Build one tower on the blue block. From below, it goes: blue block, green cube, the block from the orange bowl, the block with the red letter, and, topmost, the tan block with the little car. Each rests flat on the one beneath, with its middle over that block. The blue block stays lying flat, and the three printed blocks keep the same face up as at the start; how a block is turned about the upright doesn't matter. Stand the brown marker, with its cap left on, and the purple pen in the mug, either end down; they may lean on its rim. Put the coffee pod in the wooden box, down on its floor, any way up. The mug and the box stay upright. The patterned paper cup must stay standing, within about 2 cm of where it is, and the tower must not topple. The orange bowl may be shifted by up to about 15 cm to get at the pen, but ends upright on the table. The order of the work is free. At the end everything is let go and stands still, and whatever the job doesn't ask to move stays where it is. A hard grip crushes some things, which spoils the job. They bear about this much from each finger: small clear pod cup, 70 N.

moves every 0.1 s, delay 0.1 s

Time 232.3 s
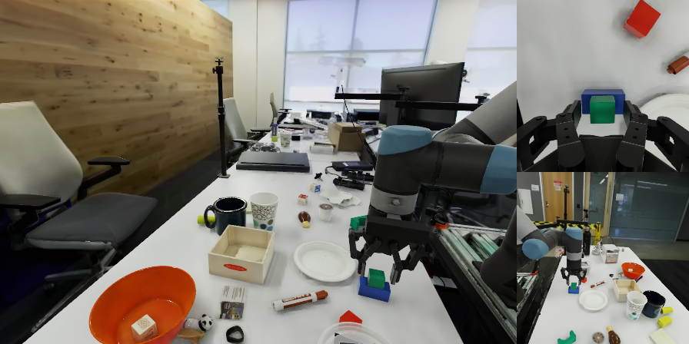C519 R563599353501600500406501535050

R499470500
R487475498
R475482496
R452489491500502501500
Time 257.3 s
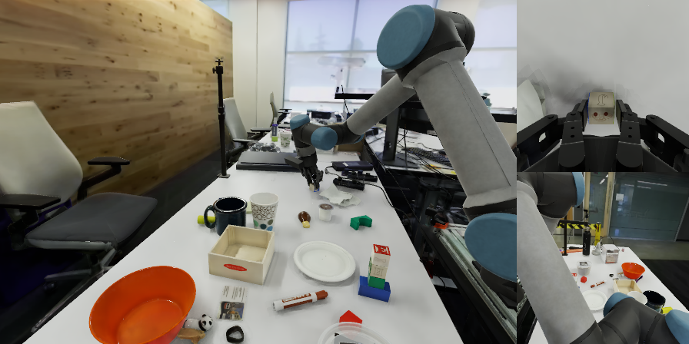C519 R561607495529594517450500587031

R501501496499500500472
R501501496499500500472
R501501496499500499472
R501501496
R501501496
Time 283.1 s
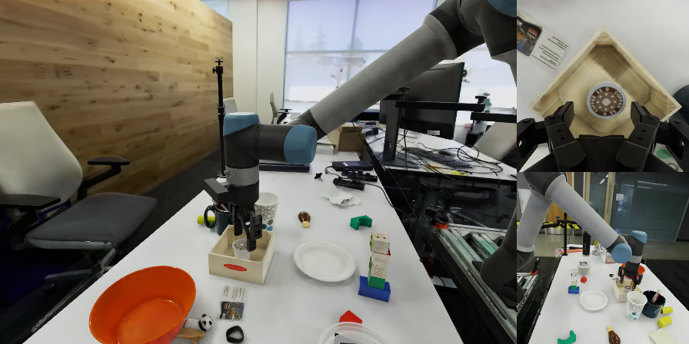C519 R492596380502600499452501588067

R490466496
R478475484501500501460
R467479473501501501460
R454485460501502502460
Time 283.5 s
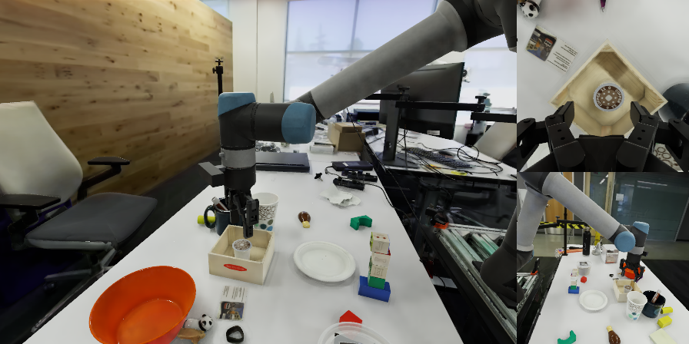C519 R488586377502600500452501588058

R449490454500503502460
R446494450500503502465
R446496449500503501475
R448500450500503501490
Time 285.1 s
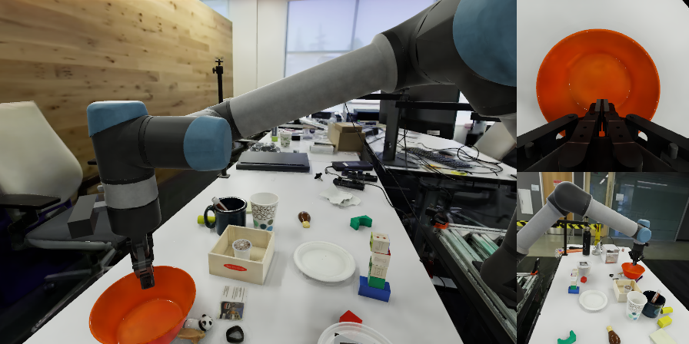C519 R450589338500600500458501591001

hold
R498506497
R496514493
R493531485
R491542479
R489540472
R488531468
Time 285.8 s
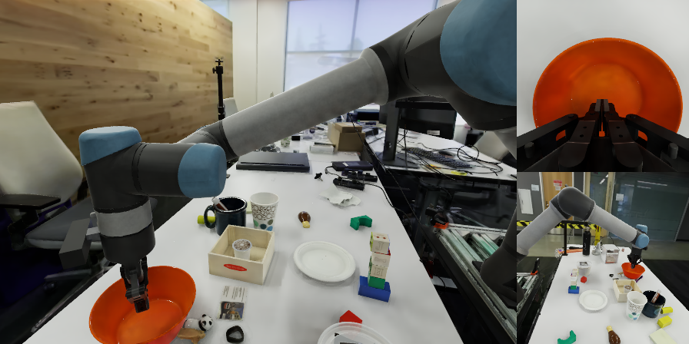C519 R447602331500600500458501591001

R487515468
R488507470
R489500472
R490501472
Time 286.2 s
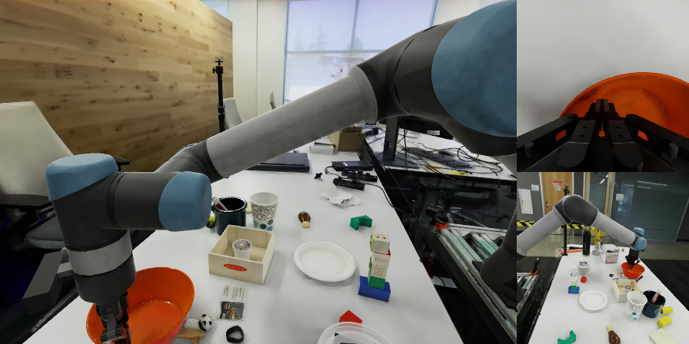C519 R443605322500600500458500591001

R491501475
R492502479
R496502488
R499502495
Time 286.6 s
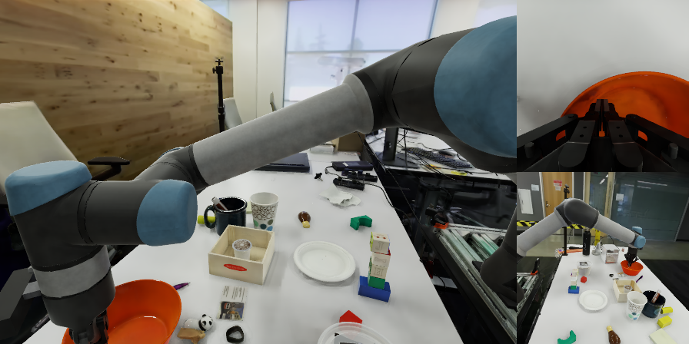C519 R440605313500600500458500591001

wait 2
R503493505
R505485510
R506466513
R506455514
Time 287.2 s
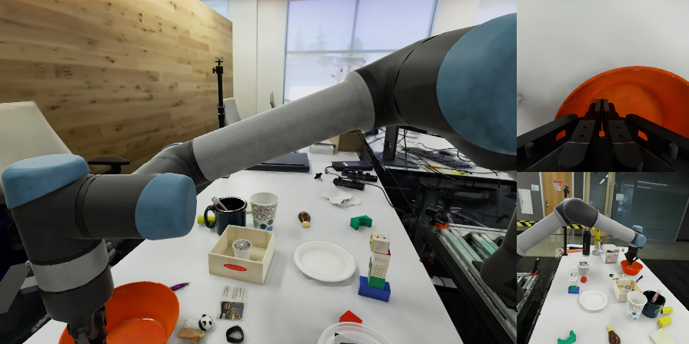C519 R440602314500600500458500591001

R509453521499500502529
R510458528498500505529
R517472548495498511529
R523483563493496514516
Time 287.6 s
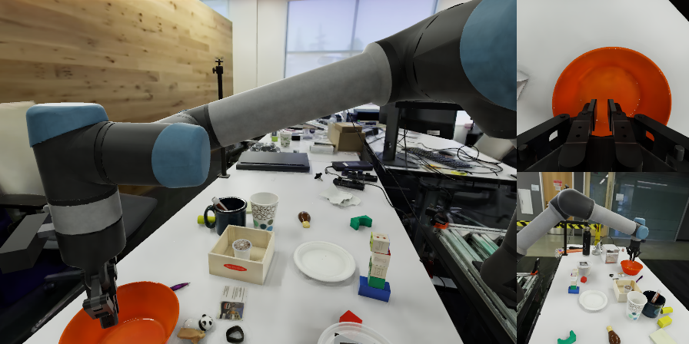C519 R443587322496600498457500590021

R528498574492495516500
R528504573492496516500
R525514563493497514500
R522517554494497511500
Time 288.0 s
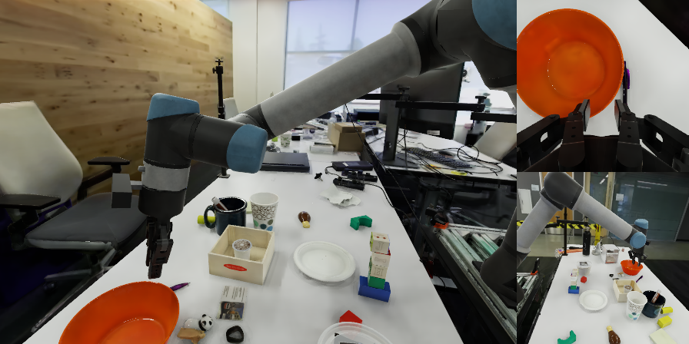C519 R452586347478597488453500588030

R515517536497498506500
R512513526499499503500
R507507512
R505504506
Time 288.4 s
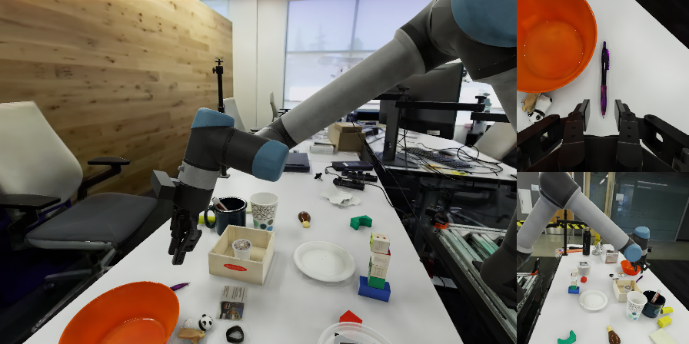C519 R456591359470594483451500587030

R503502500
R503502500
R502501500
hold
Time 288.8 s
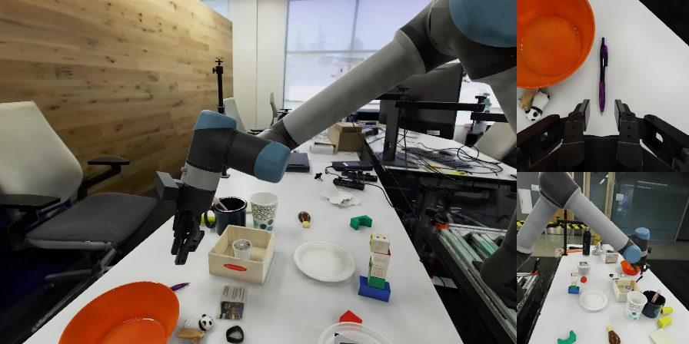C519 R457592360470594483451500587030

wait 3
R498508499
R495516497500501500500
R491531495
R488541493500502499500
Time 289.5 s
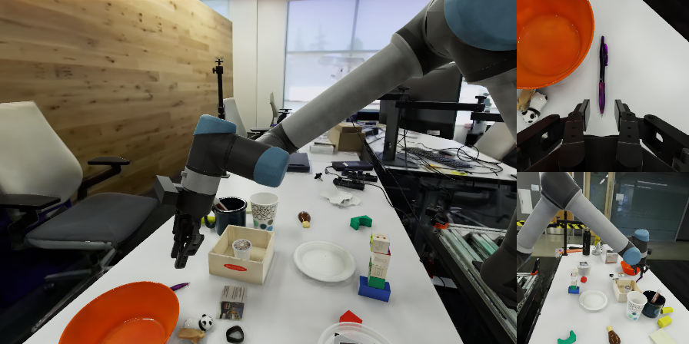C519 R456596360470594483451500587030

R487539493
R488530494
R491517496
R493511498
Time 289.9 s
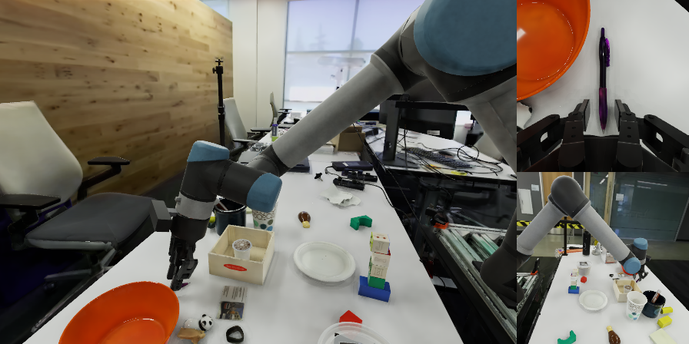C519 R453609358471594484452500588030

R495504499
R496501499
R496500499
R496500499
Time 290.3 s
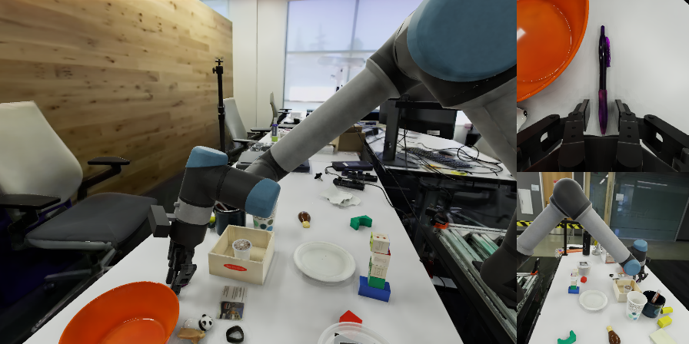C519 R453610357471594484452500588030

R496500499
R496499499
R498499500500500501470
R499500500500500501470
R499500500500500500471
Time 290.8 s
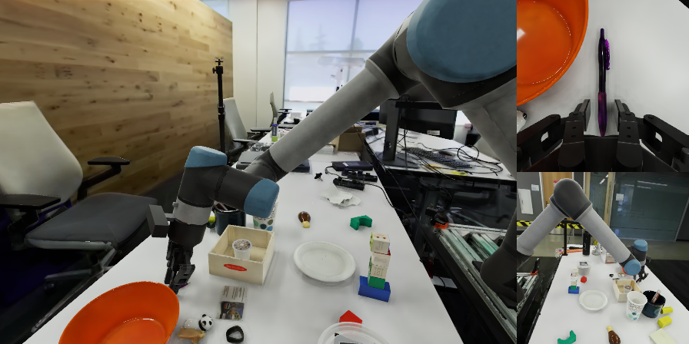C519 R452609357470594484452500588014

R501501500500500499486
R501501500500500499492
R501501500500500500492
R501501500500500500492
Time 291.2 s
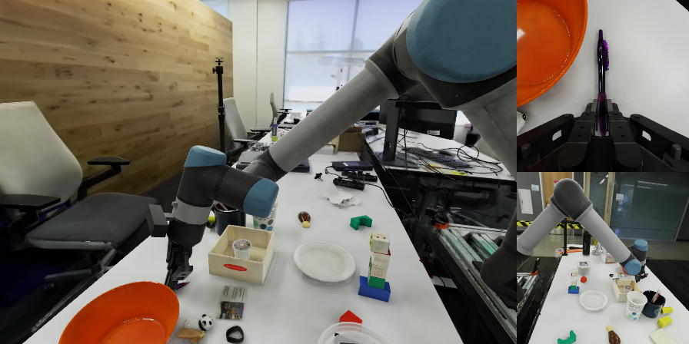C519 R451609357470594484452500588008

R500493502
R499486505
R496467509
R492452513
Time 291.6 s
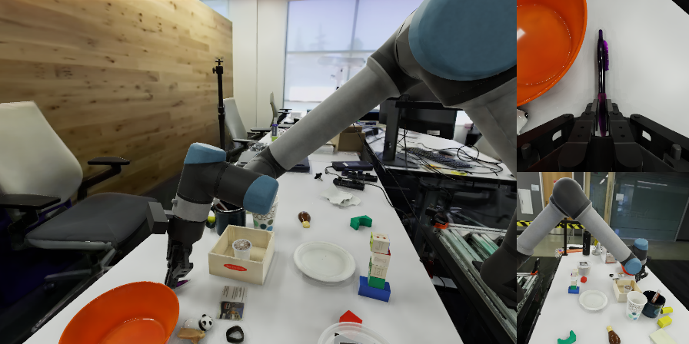C519 R452606358471594484452500588008

R496435514501500498492
R501428514503500495492
R514429524508500486492
R522435535513500479492
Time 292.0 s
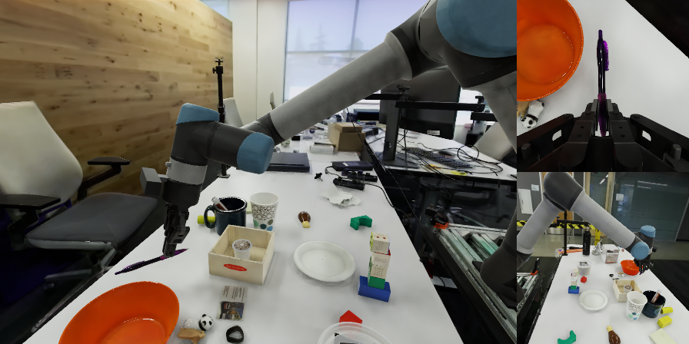C519 R452584363478597487452501588008

R533447547516500473492
R537455551517499472492
R541465556517499471492
R541471557517499471492
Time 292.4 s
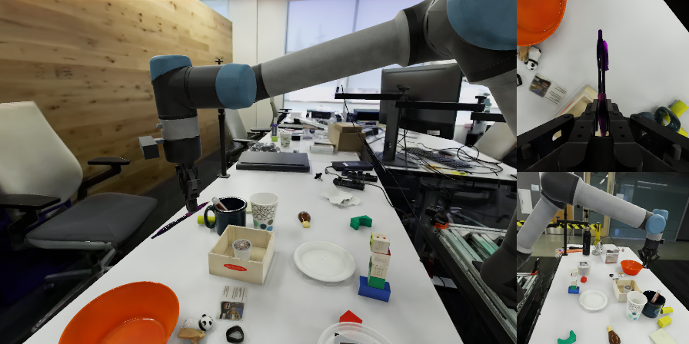C519 R466568381514599507452500588008

R543478559517500471492
R543481560517500471492
R543485559517500472492
R541487558516500474492
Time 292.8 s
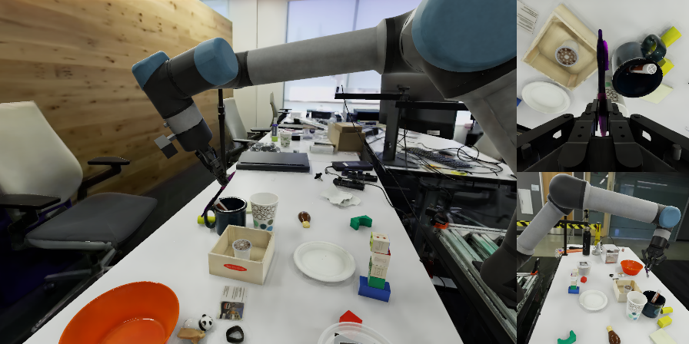C519 R482562402548583527451500587008

R535491549511500482492
R529492543507500489492
R520494529503500495492
R516495521502500498492
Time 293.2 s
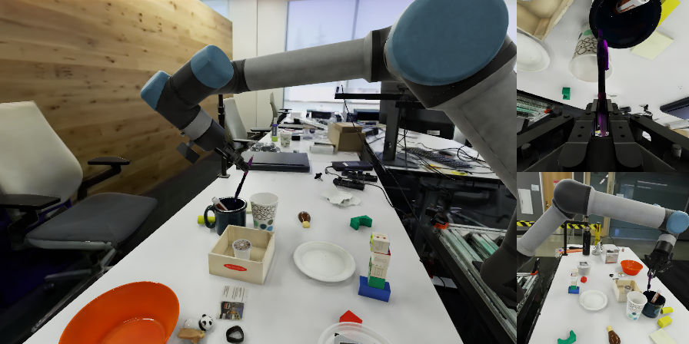C519 R492560416562570536451499587008

R509497510
R505498505
R502498501
R502498501
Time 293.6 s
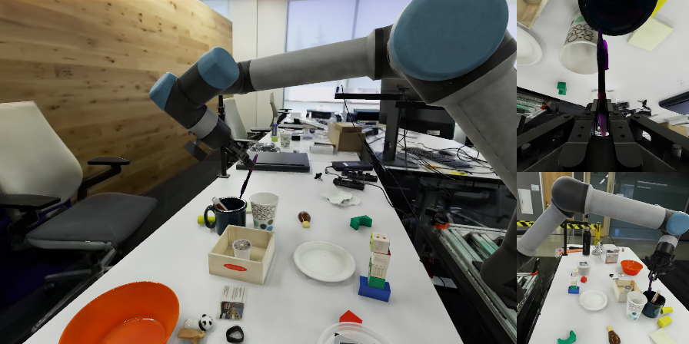C519 R494559420562569537451498587008

R502498501
R501498501
R501498500
hold
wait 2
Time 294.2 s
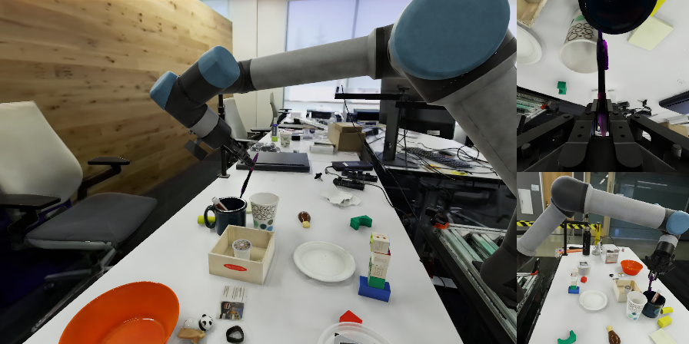C519 R495559420562569537451498587008

hold
R496509499
R492518498
R484536494
R479547490
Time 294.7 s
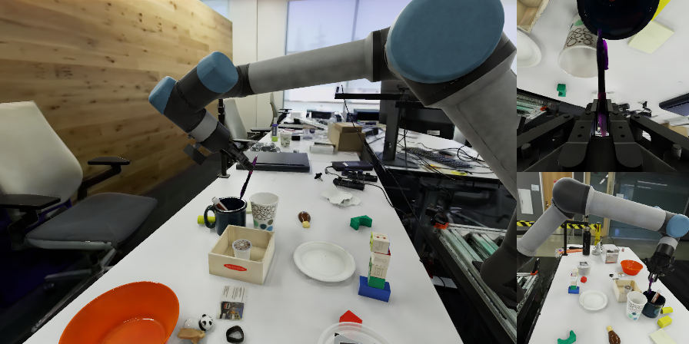C519 R493562419562569536451498587008

R478548489
R482541490
R487527493
R489520495
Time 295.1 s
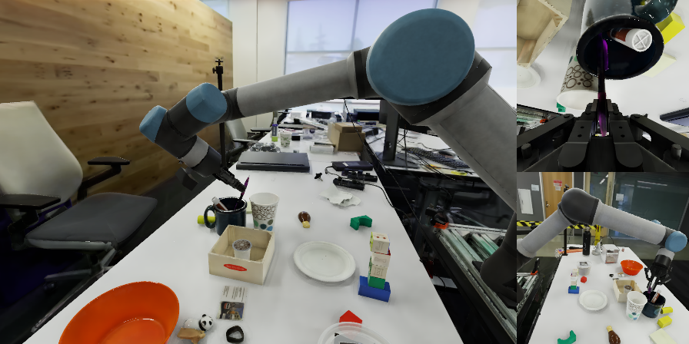C519 R488578416563569536451499587008

R493509497500500500518
R494505498500500500518
R496501499500500500518
R496501499500500501508
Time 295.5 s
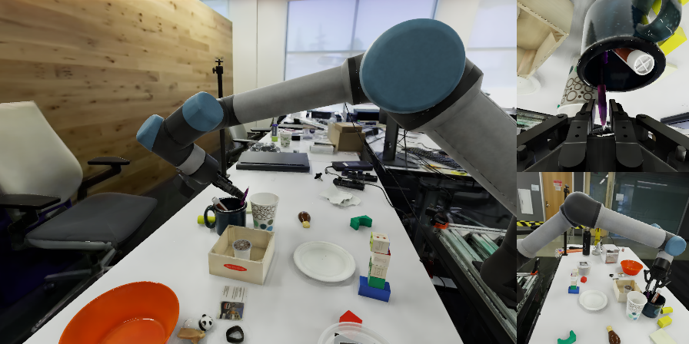C519 R486581415563569536451499587022

R497501499
R497501499
R498501499
hold
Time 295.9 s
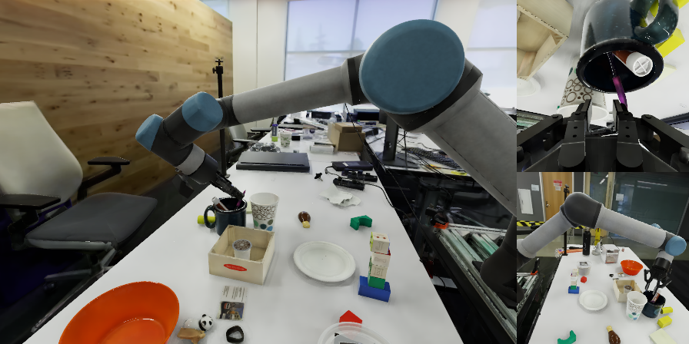C519 R486581415563569536451499587026

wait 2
R496492499
R493483497
R491464495
R491451494
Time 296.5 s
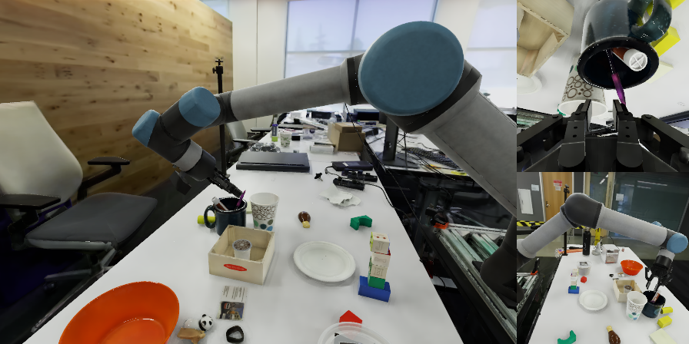C519 R484577415562569536451499587026

R492445495500500500540
R493447496500500500540
R493464496500500500540
R490477495500500500540
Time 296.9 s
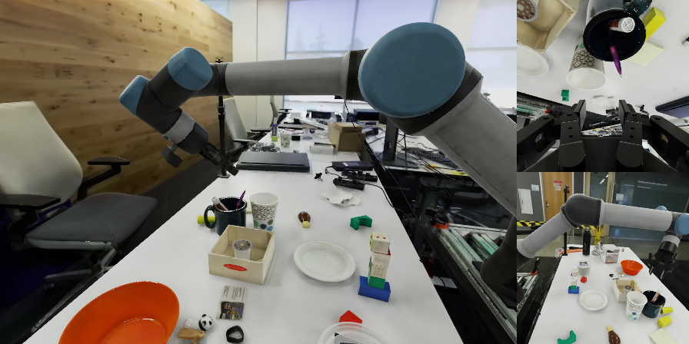C519 R481557413563569536451499587052

R493492496500500500533
R496497498500500500521
R500501499500500500509
hold
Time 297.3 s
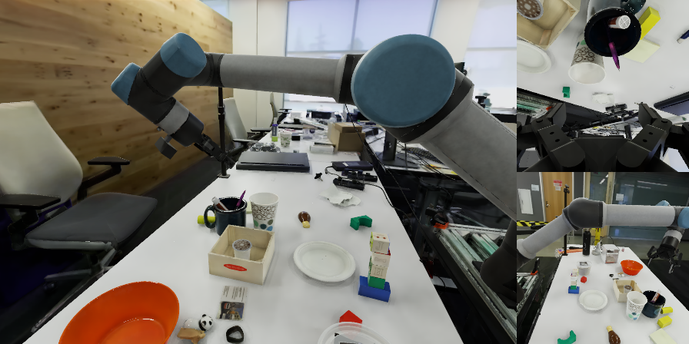C519 R479555412562569536451499587085

hold
hold
hold
hold
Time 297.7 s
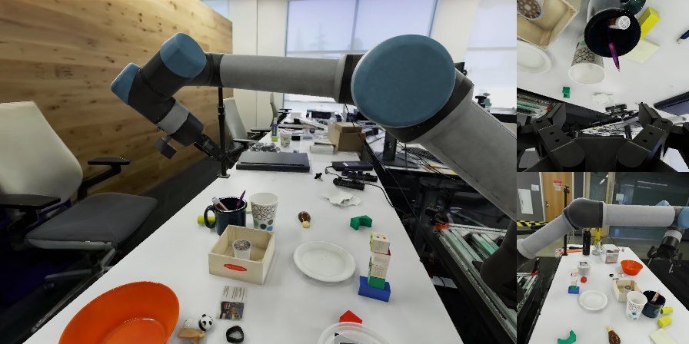C519 R479555412562569536451498587085

hold
hold
hold
hold
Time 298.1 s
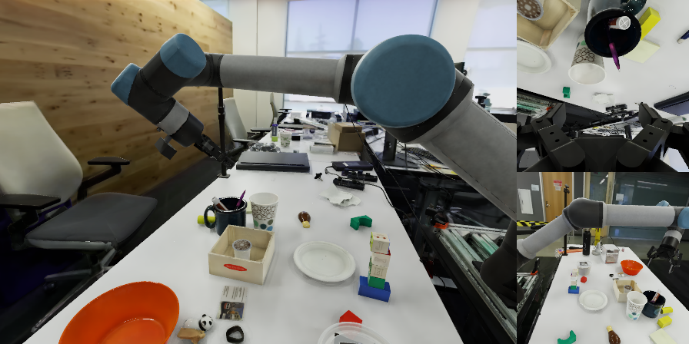C519 R479555412562569536451499587085

hold
hold
hold
hold
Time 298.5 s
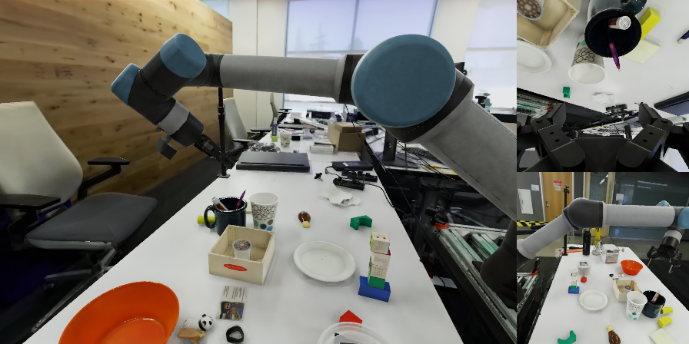C519 R479555412562569536451499587085

done
